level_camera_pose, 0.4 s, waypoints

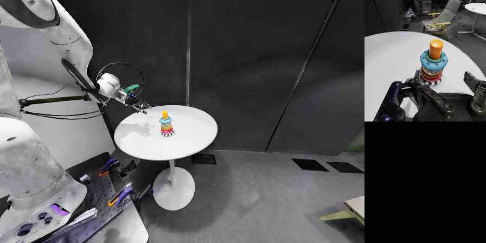R -237 300 701, 86 50 -10, -11 0 -99, 84. Camera 498, 0 49 87, 100 1 0
R441575425586550490489500401084

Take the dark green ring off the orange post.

R468585423586550492490500400084
